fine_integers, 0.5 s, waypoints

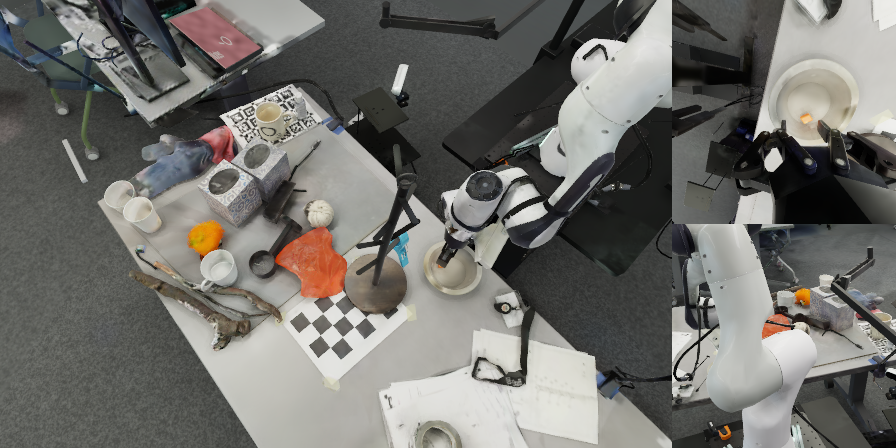R 482 -37 52, -1 0 -100, 98 22 -1, 59. Camera 1023 101 1128, -31 -34 -89, -73 68 0
48186,-3712,5234,-19532,-24458,87,5857

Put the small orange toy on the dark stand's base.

48520,-3715,5237,-19607,-24461,62,5823
